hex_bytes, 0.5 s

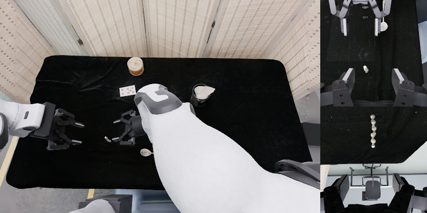R -185 687 201, -86 51 -3, 3 0 -100, 59. L -303 610 168, 53 85 2, 3 0 -100, 51. Camera 849, -1 91 41, 100 1 0

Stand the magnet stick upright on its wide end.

done
